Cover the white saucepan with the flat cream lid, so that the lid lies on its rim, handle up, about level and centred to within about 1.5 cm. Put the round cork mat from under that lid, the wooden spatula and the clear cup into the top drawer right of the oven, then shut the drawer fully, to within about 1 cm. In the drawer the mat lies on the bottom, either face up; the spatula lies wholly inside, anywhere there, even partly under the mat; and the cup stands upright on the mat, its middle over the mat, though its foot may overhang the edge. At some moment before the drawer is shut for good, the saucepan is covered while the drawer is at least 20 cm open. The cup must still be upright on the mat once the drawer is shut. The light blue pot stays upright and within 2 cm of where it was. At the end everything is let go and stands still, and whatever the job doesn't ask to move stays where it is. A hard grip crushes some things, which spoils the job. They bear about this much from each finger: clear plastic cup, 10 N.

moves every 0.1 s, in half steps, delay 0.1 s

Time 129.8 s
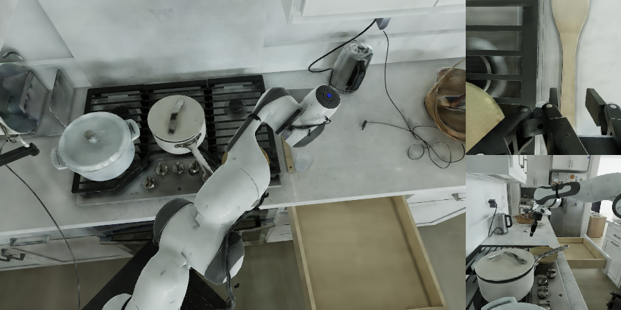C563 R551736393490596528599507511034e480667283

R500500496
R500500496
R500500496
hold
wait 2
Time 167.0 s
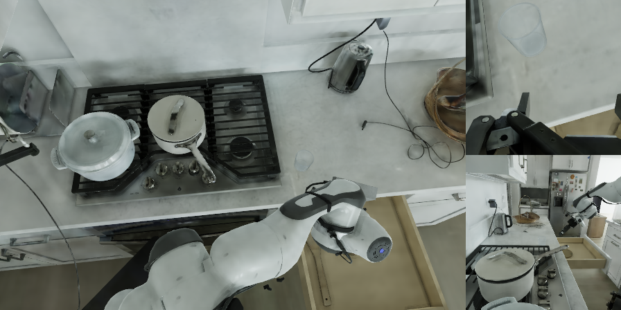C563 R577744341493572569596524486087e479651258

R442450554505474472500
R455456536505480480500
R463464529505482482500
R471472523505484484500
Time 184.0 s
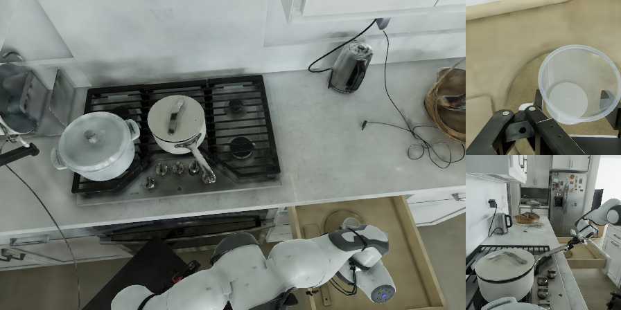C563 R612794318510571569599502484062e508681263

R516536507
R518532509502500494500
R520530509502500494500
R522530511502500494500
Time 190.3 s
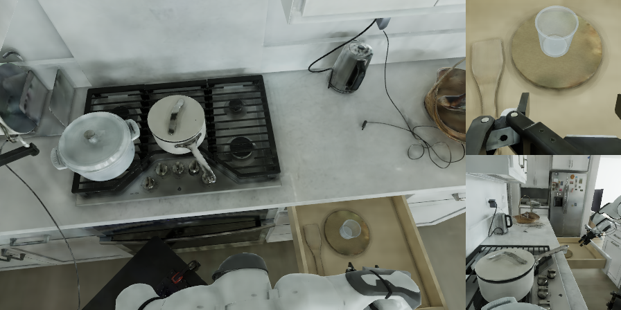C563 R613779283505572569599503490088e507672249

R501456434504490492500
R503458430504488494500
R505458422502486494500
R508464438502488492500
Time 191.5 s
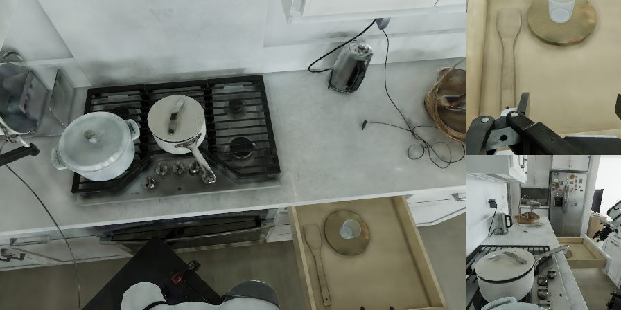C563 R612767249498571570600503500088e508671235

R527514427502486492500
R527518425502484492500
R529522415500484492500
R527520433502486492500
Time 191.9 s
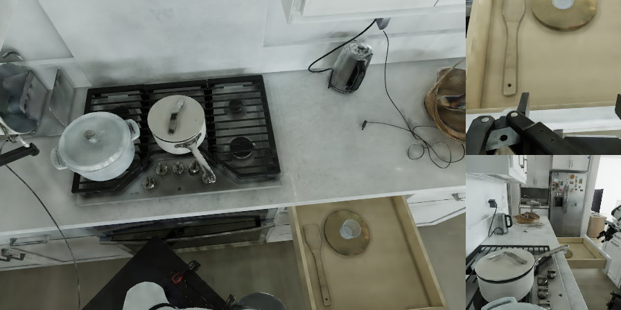C563 R613768238495571570600503504088e511676229

R526546451502488492500
R523570471502488492500
R523586483500490492500
R520572493502490492500
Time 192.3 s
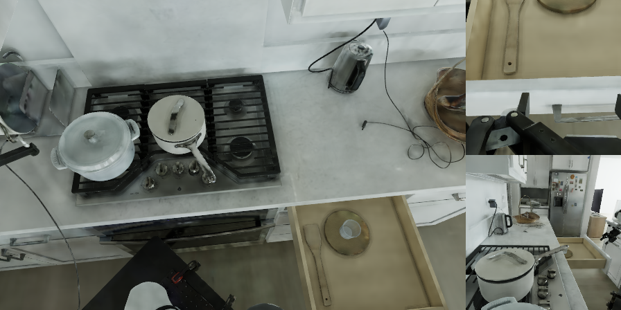C563 R613774229493571570600503506088e515683225

R522564501502492492500
R526552507504494490500
R528546509504496488500
R528542511504498488500
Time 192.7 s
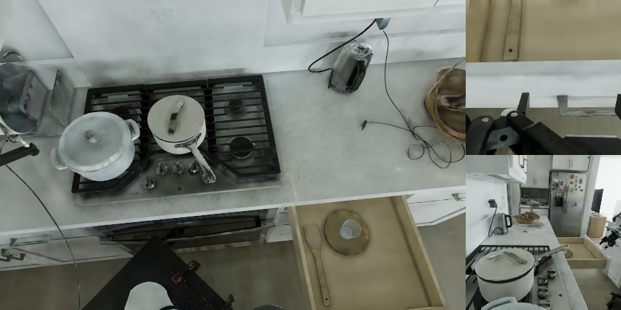C563 R612784229490571569599506509088e517689224

R528538509504498488500
R530532509504500488500
R530526507505500486500
R532524507505500486500
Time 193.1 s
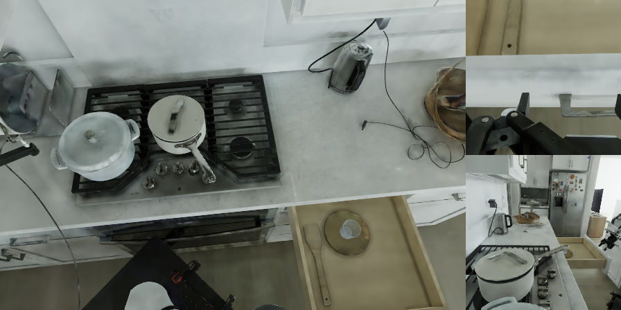C563 R612789230489571569599506510088e518691224

R530522507505500486500
R530524509505500486500
R530520507505500486500
R530514507507500486500
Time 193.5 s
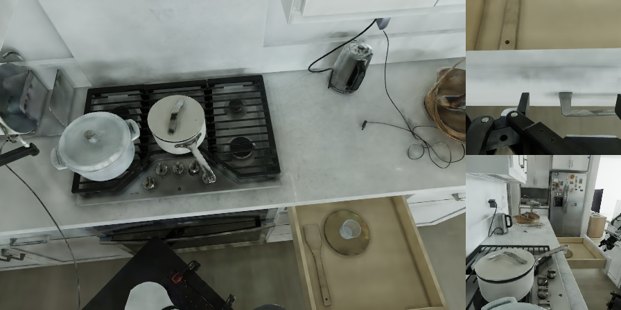C563 R612791230489572569599506510088e519693224

R530510507507500486500
R530506507507500486500
R532504505507500486500
R532504505507500486500
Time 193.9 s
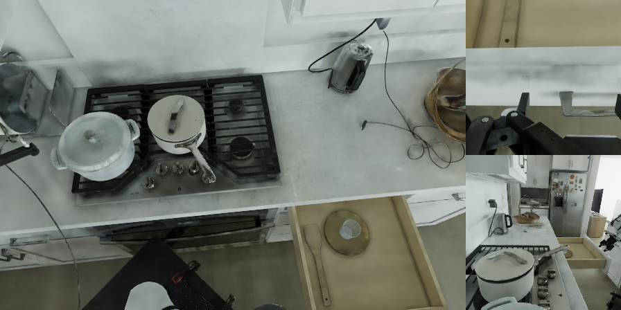C563 R612792231489572569599506510088e519693224

R526504503504500490500
R516504501502500494500
R510504500
R504502502
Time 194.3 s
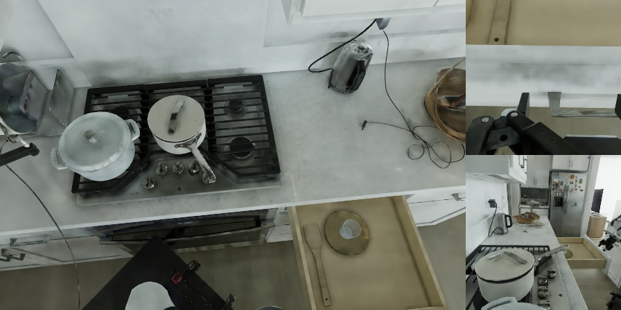C563 R615793231492571571599501510088e519695223

hold
hold
hold
hold
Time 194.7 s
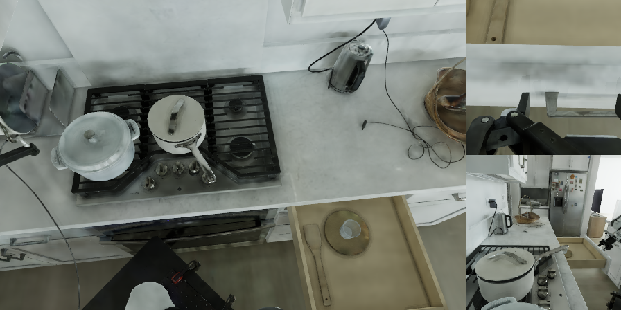C563 R616793231493570571599500510088e519695223

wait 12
R496498512
R495498526
R495498538
R494496546
R492492564
R489488580
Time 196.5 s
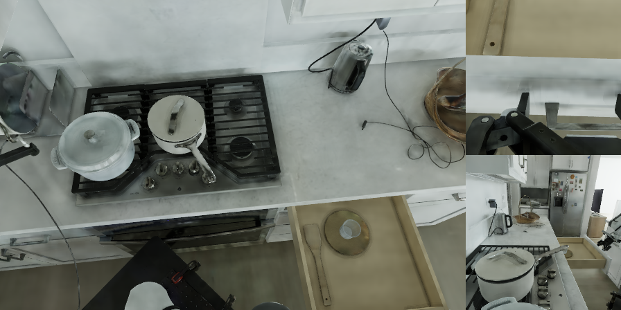C563 R616794236492571570599500511088e519694226

R484486603
R483486623
R481486633508500500500
R481486637508500500500
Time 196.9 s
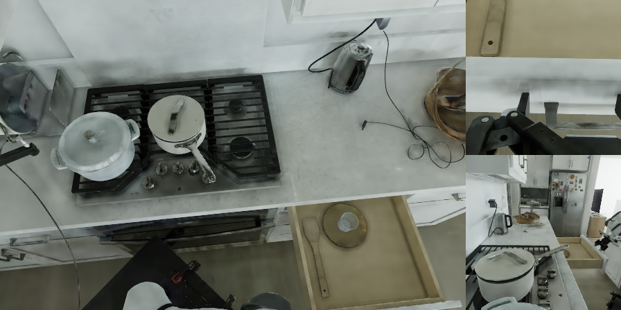C563 R615795244492573568599501510088e518691231

R481488635508502500500
R481486631508502500500
R481486625506502500500
R481486621506502500500
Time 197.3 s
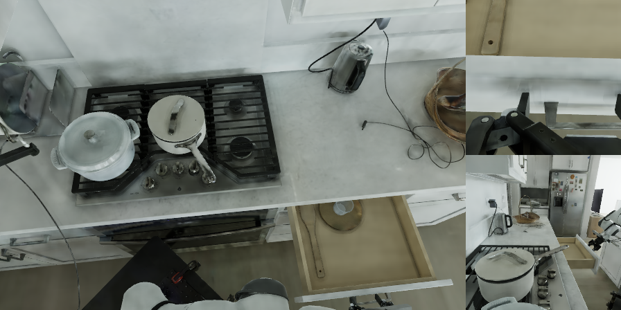C563 R613795261492572568599500511088e517687239

R481486619506502500500
R481486619506502500500
R481486619506502500500
R481486621506502500500
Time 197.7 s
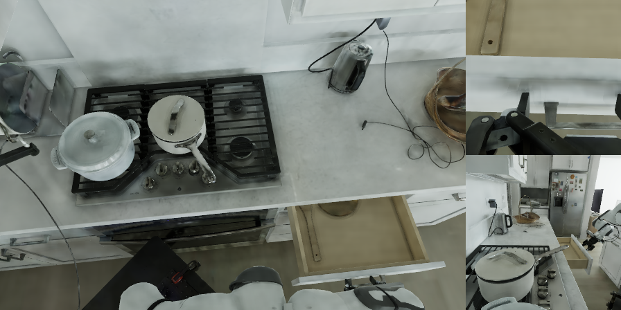C563 R612795276493573568599500511088e515685245

R481486621508502500500
R481486623508502500500
R481486623506500502500
R481486621506500502500
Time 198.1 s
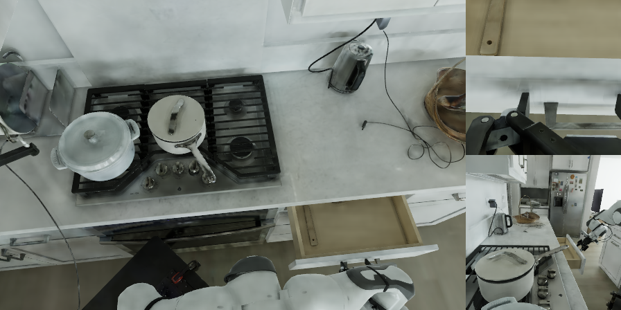C563 R610795291493572569599500510088e513683250

R481486621506500502500
R481486621506500500500
R483486621506500500500
R483486623506500502500
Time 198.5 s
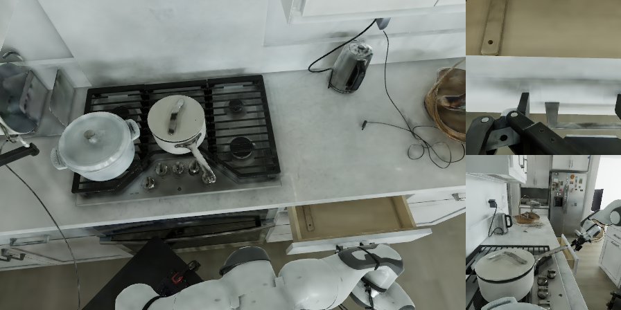C563 R609795306493573568599500510088e512683256

R483486623508500502500
R487486624508500502500
R491486626508500500500
R495488624506500500500
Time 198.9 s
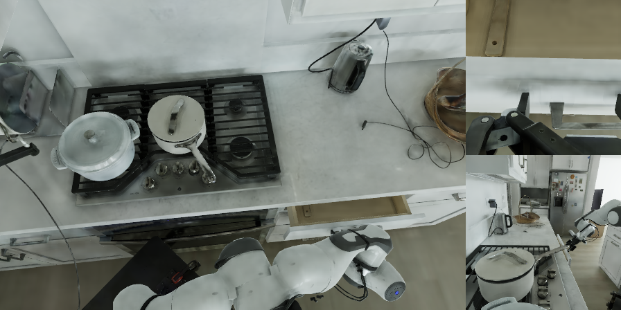C563 R606794320493573568599500510088e510684261

R498492616506500500500
R502494606508500500500
R505496590508500500500
R507496576508502500500
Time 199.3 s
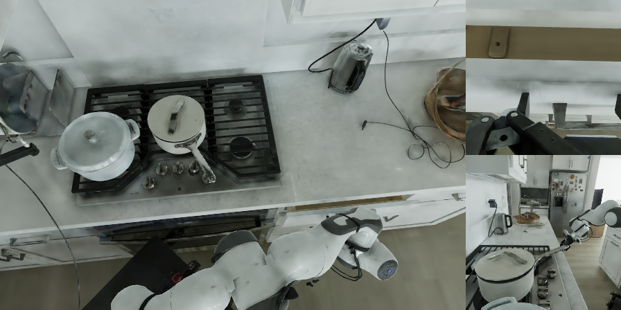C563 R603793334493573568599500511088e508685265

R510496564506502500500
R510498554506502500500
R512498543506502500500
R512498541506502500500
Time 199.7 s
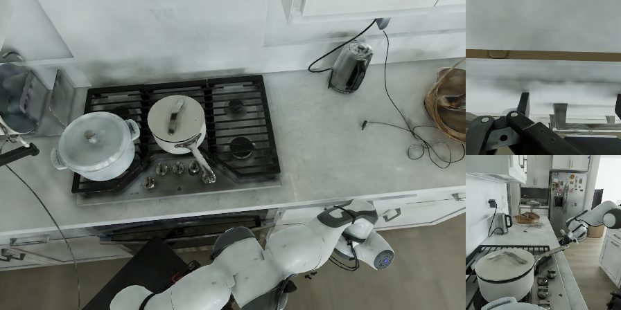C563 R603793340493573568599500511088e508686268

R512498541506502500500
R512498543506502500500
R510498546506502500500
R510496548506500500500
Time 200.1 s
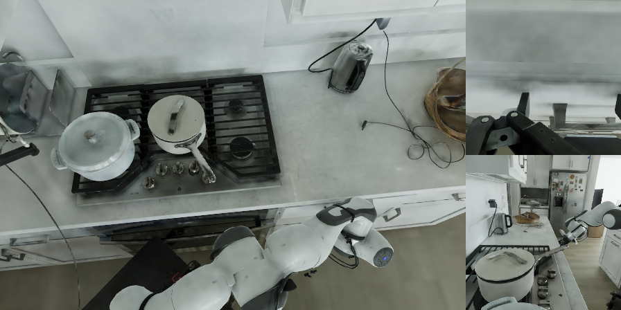C563 R603793342493572569599500510088e508687268

R510496544506500500500
R510496540
R511496534
R511496528
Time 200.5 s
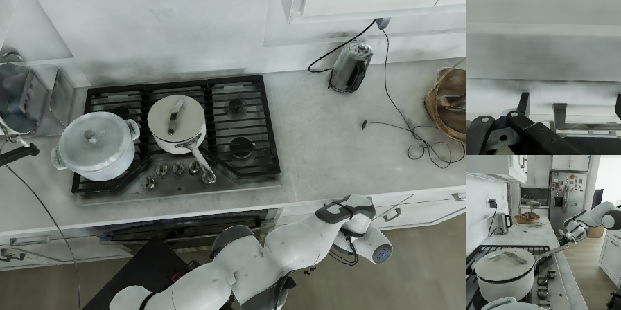C563 R603793344493572569599500510088e508688269

R511496526
R509496526
R505494524
R501494524
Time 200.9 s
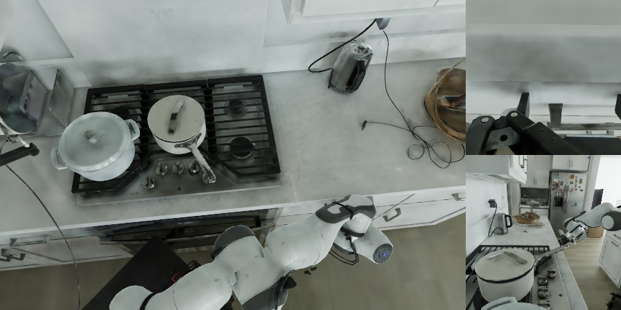C563 R604794345493572569600500509088e509689269

R499492524
R497492524
R497492524
R498484494
R501476466
R504468442
R503468434
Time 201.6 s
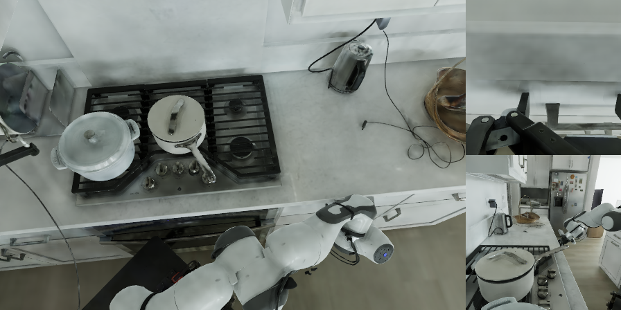C563 R605794344494572569600500509088e509690269

R499468424
R491470422
R485474425
R479476429
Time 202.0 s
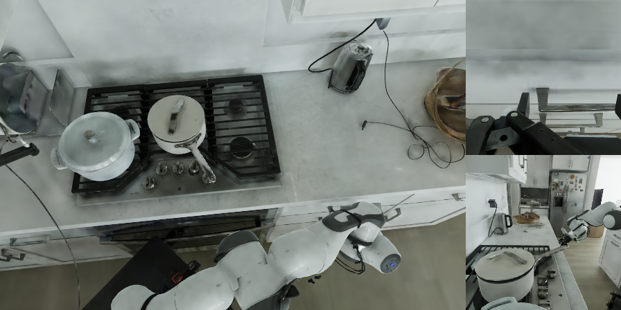C563 R608791338495571571600499508088e510688266

R476480435
R474482441
R474484443
R476484445
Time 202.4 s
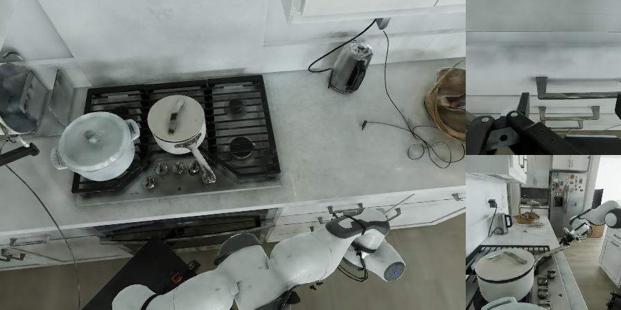C563 R609789333495570571600499508088e510686263

R476486445
R476486443
R476486447
R474488453498494502500
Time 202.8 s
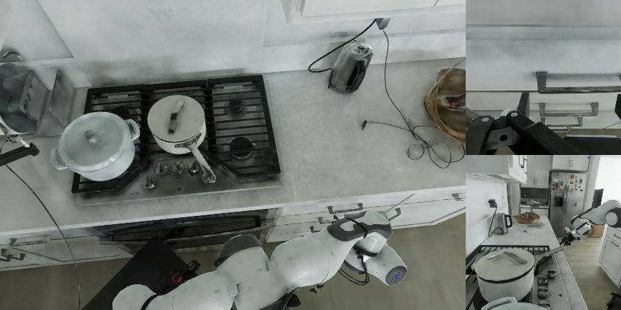C563 R609788331495570571600499508088e510685262

R474490459498494502500
R473490461498494502500
R473492463498494502500
R475492463498494500500
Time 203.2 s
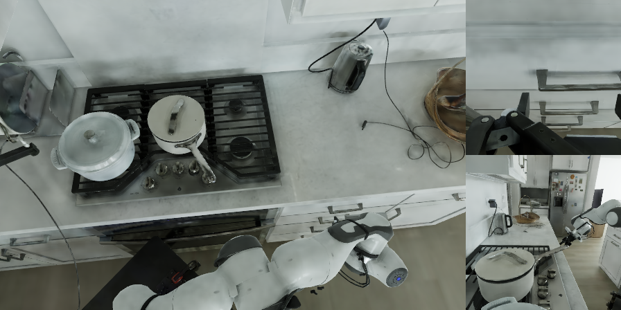C563 R609788330495570571600500508088e510684262

R477492465
R479498473
R483502485
R488508496
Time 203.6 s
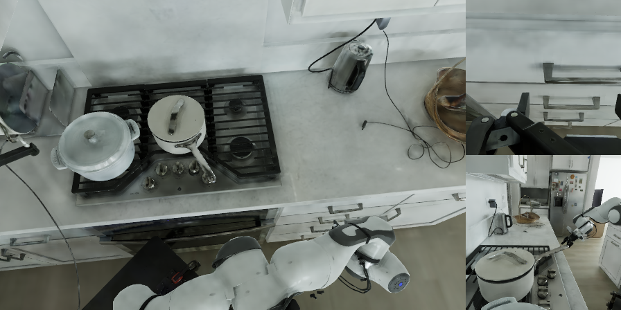C563 R607786326493570571600499510088e509682261

R496508502
R502506504
R506504506
R506502506
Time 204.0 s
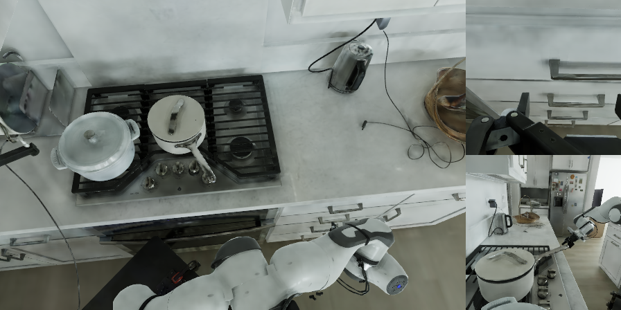C563 R605786325493570571599500510088e508680260

R506502506
R508502504
R508502502
R510502502
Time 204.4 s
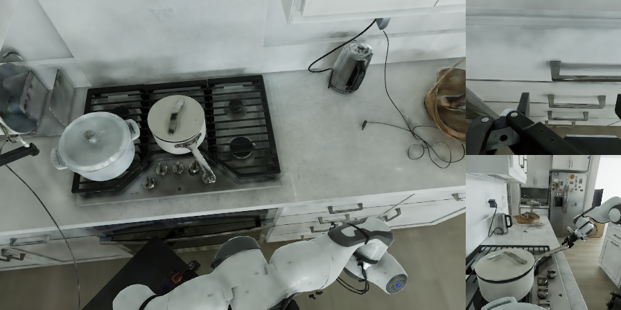C563 R605786325492570571599500511088e508680260

R510502500
R508502500
R508504500
R506506500
R506506500
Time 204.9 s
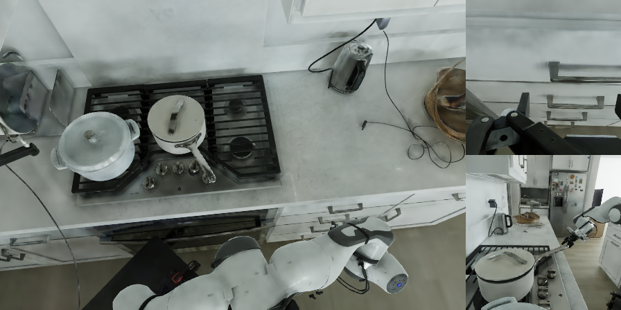C563 R605786325493570571599500511088e508681260

R504506500
R504504498
hold
hold
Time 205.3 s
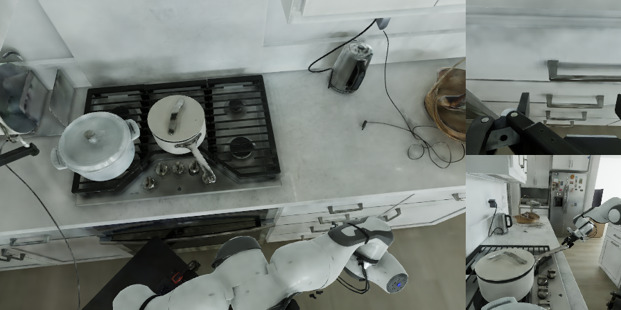C563 R606787325493570571599499511088e509681261

hold
hold
hold
hold
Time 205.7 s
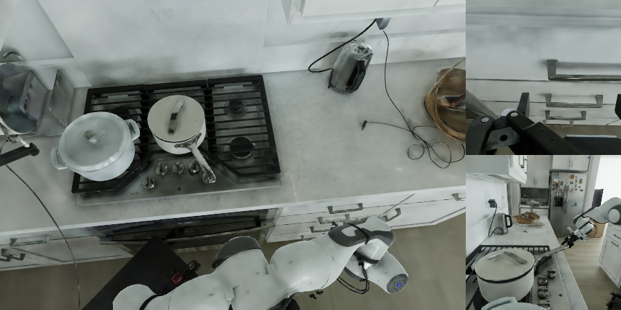C563 R606787325493570571599499510088e509681261

hold
hold
hold
hold
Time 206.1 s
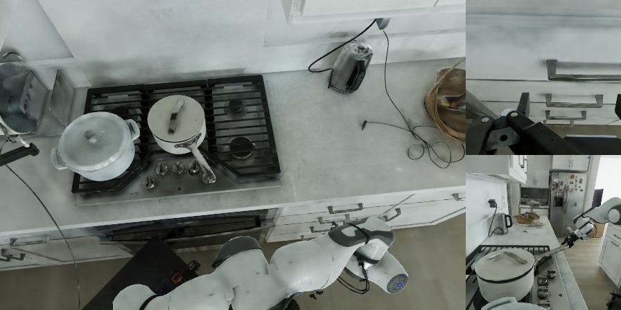C563 R606787325493570571599500510088e509681261

hold
hold
hold
hold
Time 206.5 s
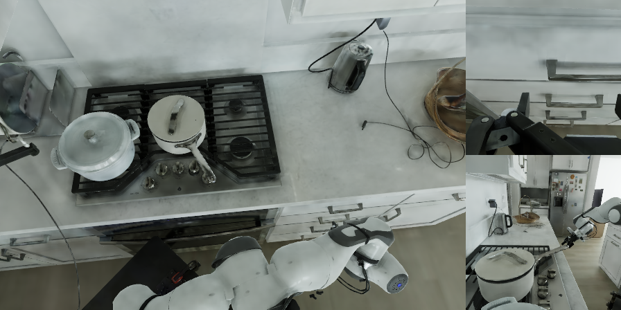C563 R606787325493570571599500510088e509681261

done
